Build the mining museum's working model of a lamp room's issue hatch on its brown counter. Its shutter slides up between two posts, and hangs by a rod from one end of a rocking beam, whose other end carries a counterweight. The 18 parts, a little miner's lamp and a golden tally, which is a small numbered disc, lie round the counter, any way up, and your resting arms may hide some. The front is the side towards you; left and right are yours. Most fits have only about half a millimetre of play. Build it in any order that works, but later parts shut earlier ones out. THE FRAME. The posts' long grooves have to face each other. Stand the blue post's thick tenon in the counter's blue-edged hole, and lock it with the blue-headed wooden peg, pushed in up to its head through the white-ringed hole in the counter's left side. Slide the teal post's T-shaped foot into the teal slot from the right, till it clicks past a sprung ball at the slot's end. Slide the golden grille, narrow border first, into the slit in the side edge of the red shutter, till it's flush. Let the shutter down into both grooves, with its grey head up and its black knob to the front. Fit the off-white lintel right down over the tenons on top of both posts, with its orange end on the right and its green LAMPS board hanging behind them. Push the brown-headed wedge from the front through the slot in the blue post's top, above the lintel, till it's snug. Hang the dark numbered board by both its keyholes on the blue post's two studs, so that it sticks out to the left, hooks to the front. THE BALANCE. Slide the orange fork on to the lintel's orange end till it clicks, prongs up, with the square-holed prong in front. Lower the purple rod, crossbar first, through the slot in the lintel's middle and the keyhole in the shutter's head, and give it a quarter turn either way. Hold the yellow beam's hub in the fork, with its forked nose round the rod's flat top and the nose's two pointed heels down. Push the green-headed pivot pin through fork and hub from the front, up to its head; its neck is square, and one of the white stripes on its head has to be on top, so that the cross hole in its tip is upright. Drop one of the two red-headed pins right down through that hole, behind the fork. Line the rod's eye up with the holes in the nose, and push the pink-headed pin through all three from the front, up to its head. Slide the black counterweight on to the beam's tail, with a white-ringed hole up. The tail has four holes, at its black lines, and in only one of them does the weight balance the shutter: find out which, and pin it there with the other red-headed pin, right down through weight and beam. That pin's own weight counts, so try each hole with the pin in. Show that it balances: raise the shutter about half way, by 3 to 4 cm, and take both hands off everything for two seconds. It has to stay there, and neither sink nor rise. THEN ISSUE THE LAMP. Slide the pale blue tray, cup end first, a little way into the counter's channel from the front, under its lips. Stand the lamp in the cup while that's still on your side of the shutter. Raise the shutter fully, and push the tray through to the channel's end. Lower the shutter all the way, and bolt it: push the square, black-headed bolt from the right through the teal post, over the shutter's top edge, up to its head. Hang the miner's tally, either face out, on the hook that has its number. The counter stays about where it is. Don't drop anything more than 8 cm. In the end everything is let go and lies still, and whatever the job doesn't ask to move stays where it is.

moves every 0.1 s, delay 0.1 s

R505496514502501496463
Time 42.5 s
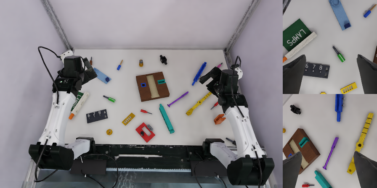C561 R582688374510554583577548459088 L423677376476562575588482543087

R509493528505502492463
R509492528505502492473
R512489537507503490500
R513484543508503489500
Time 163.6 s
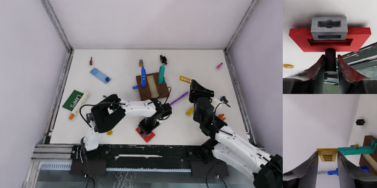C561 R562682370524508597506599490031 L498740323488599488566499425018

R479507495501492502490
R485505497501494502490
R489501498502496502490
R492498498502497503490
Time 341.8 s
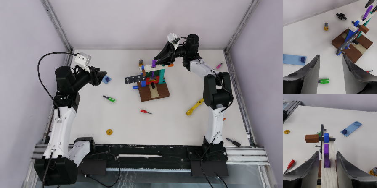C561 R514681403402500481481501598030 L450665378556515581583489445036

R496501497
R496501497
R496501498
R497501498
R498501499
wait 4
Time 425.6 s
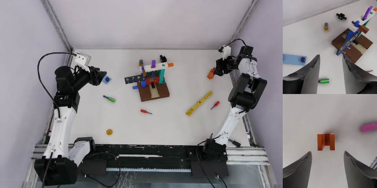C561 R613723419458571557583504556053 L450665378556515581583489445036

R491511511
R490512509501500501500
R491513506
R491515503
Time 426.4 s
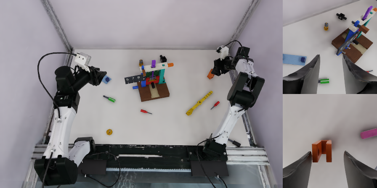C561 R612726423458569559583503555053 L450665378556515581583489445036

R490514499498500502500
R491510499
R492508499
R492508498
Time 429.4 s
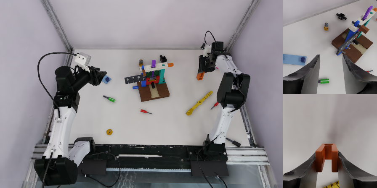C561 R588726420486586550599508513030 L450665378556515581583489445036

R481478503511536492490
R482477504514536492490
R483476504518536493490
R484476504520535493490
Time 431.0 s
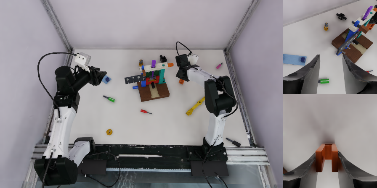C561 R563730414529573562589504454030 L450665378556515581583489445036

R506497500503503497490
R507497500503503497490
R507497499503503497490
R506497499502503497490
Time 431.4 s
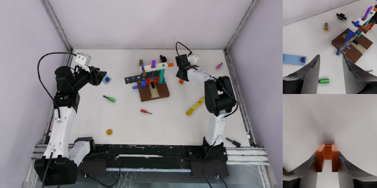C561 R563730415529571563588505454030 L450665378556515581583489445036

R506497499502503497490
R506497499501503497490
R506497499501503497490
R506497498501503497490
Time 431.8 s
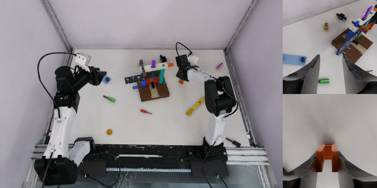C561 R563730415530571564588505453030 L450665378556515581583489445036

R506497499501503497490
R506497499501502497490
R505497499
R503497499
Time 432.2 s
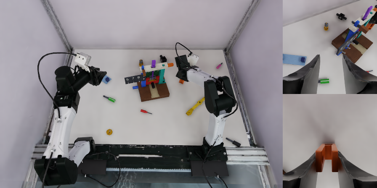C561 R564730415532570564587504452030 L450665378556515581583489445036

R502497499
R501497500
R500497500
R499497500
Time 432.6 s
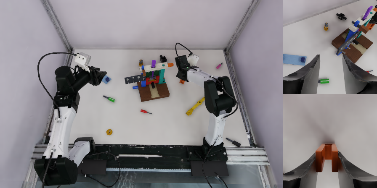C561 R564730414533570564587503451030 L450665378556515581583489445036

R499497500
R499497500
R500497500
R500498501
R499497502
R498498502
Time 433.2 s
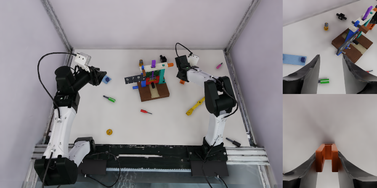C561 R565730414533570563587502451030 L450665378556515581583489445036

R498498502
R499498502
R499498502
R499498502
R499499501500500501523
R500500500499500500523
R500500500499500500522
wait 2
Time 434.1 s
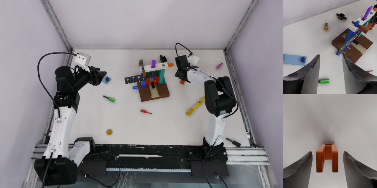C561 R565730414533570563587502451052 L450665378556515581583489445036

hold
hold
hold
hold
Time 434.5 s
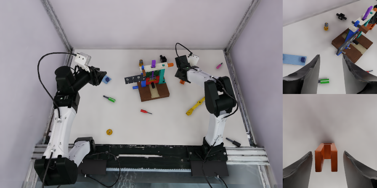C561 R565731413534571562587502451052 L450665378556515581583489445036

R499499502
R499499502
R499500502
hold
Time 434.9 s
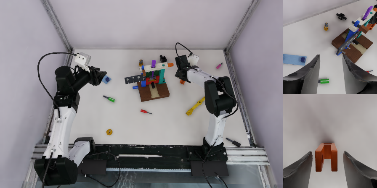C561 R565730413534570563587502451052 L450665378556515581583489445036

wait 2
R500502500
hold
R504498501497499499500
R508494502494498499500
R511480518495494499500
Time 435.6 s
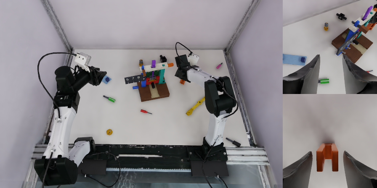C561 R564729414533570563588502452052 L450665378556515581583489445036

R516471530496491499500
R529480525493486498500
R539498511489482496500
R533518495486483495500
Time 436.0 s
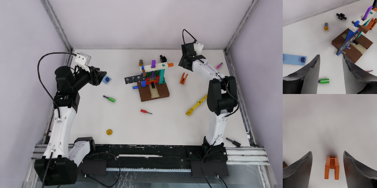C561 R569715424528568568591504458052 L450665378556515581583489445036

R533525486484480495500
R531524483486476495500
R523522484488480496500
R528520482490478497500
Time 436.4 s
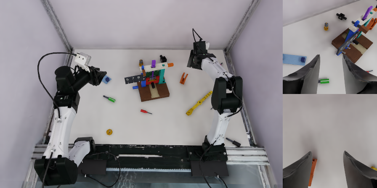C561 R582719422519576562597495476052 L450665378556515581583489445036

R531510484494476498500
R531508483496472499500
R532504484499471500500
R521502489504470502500
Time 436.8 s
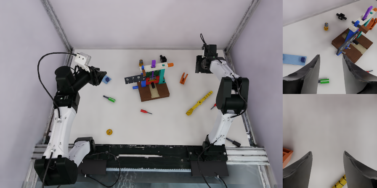C561 R592723417510580559599493493052 L450665378556515581583489445036

R511502492507468503500
R499503494509468505500
R493502497511468506500
R487501500513470508500
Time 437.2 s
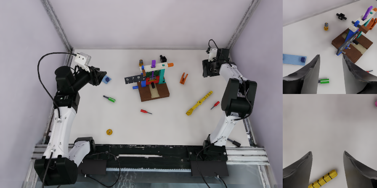C561 R598725413490578562598496521052 L450665378556515581583489445036

R482499501514471510500
R476497501515471511500
R472496501516472512500
R468496499516473513500
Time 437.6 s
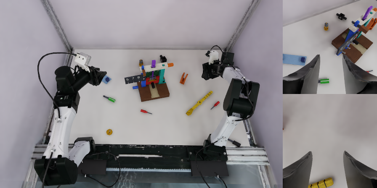C561 R595725413472571564591500541052 L450665378556515581583489445036

R465496498516473515500
R463495496516473515500
R463495494516474516500
R462497490515474516500
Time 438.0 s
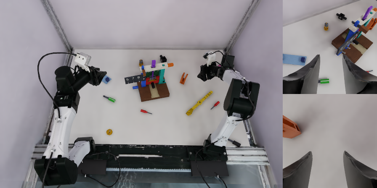C561 R587724414450558564580502560052 L450665378556515581583489445036

R463499487513475516500
R470501488510479513500
R473502487509481513500
R476506485507483512500
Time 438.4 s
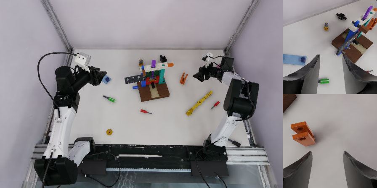C561 R579720413432543560566500575052 L450665378556515581583489445036

R477510483505484512500
R480512484503486511500
R482513484502487510500
R484514484501489509500
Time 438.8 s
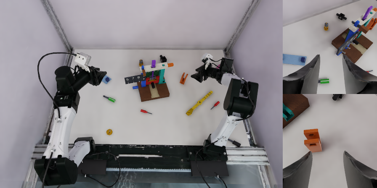C561 R574718411423533554557498582052 L450665378556515581583489445036

R485516482499490508500
R486518481498490508500
R487517483498491507500
R489517485497493507500
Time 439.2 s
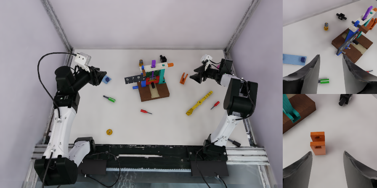C561 R572718410419529551552497585052 L450665378556515581583489445036

R491517486497494506500
R492516487496495505500
R493516487496496505500
R493516488495496505500
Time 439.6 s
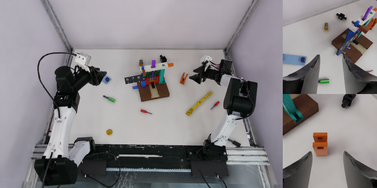C561 R571719409417527549550497587052 L450665378556515581583489445036

R494515489496497504500
R496509493497498503500
R498502496
R500497500
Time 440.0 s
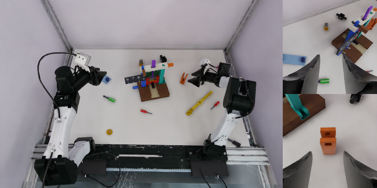C561 R570723406415526545548503588052 L450665378556515581583489445036

R501497501
R501498501
R501498502
R501498502
R501498502
R501498502
R501499502
R501499502
R501499501
R501498501
R501499502
R501499502
R501499501
R501499501
R501499501
R501499501
R496502507502501499500
R492506513503502499500
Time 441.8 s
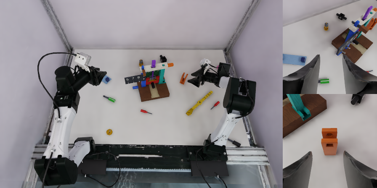C561 R569723406414525545547502588052 L450665378556515581583489445036

R486512515502502499500
R483520513
R484521508
R487520505
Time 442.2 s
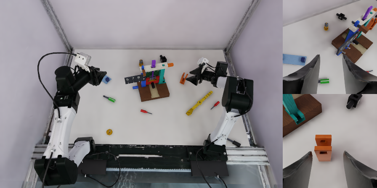C561 R566725411415525547548498588052 L450665378556515581583489445036

R491517504
R491517502
R490519500497501501500
R491518498496500501500
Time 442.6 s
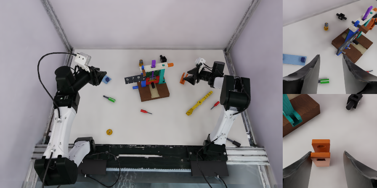C561 R564726412415524548548497587052 L450665378556515581583489445036

R491518497496500501500
R492518496495500500500
R491518497495500500500
R491518496495500500500
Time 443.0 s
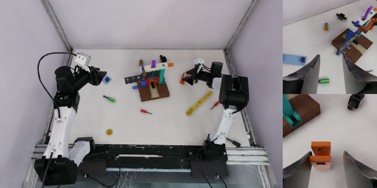C561 R563728413415524547548498588052 L450665378556515581583489445036

R493516497496500500500
R496513497497501500500
R497510497497501500500
R497510497497501500500
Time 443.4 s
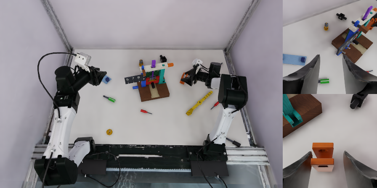C561 R561730413415524546548499588052 L450665378556515581583489445036

R497511496496501500500
R497511496496501500500
R497511496497500500500
R498509495
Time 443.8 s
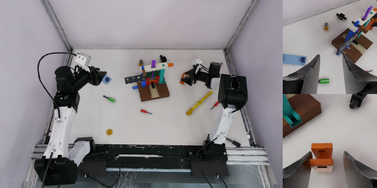C561 R561730413415525547548499588052 L450665378556515581583489445036

R499506496
R500503498
hold
hold
